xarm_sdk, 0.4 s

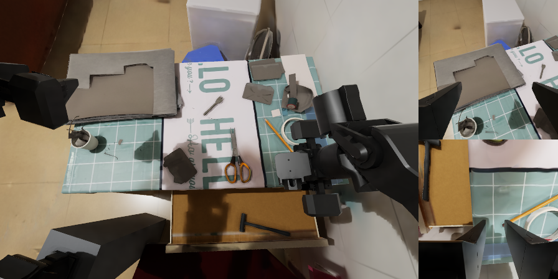R 369 -181 79, 9 -2 -100, 95 31 8, 22. L 353 306 273, 76 0 -66, -2 -100 -2, 86. Camera 242 5 519, 30 9 -95, 26 -96 0
right.set_servo_cartesian([368.7, -180.5, 79.2, 175.6, 2.4, 107.9])
right.set_gripper_position(216)
left.set_servo_cartesian([353.5, 306.0, 272.6, -178.2, -49.0, -2.4])
left.set_gripper_position(850)

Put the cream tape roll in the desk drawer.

right.set_servo_cartesian([456.5, -209.1, 47.3, 175.4, 18.2, 121.7])
right.set_gripper_position(217)
left.set_servo_cartesian([353.5, 305.8, 272.6, -178.2, -49.0, -2.4])
